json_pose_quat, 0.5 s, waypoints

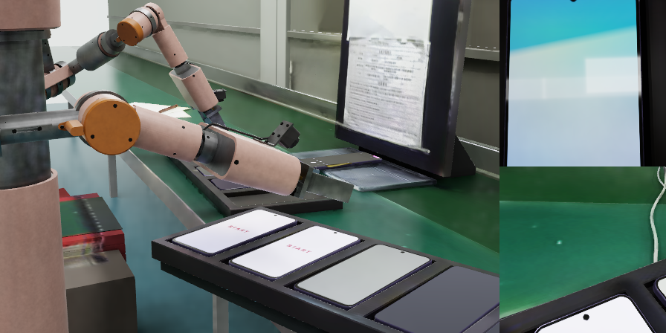R 368 -416 115, 94 -1 -35, 0 -100 2, 78. L 462 250 55, 49 -2 -87, -4 -100 -1, 78. Camera -8 -1112 330, 36 90 -24, 93 -37 0
{"right": {"position": [0.368, -0.416, 0.115], "rotation": [0.009, 0.822, 0.008, 0.570], "gripper": 0.078}, "left": {"position": [0.462, 0.250, 0.055], "rotation": [0.003, 0.967, -0.022, 0.253], "gripper": 0.078}}

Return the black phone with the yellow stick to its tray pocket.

{"right": {"position": [0.368, -0.417, 0.115]}, "left": {"position": [0.604, 0.126, 0.075], "rotation": [0.023, 0.967, -0.002, 0.255]}}
